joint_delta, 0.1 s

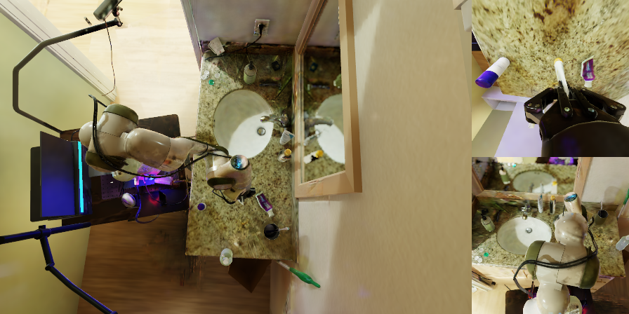R joints -3 5 -22 -130 -30 140 89, 485 -283 126, -2 -38 -92, 100 -2 -1, 11. Camera 452 -299 1311, 3 19 -98, 99 -16 0

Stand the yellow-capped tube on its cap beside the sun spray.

R502487503503502483498489
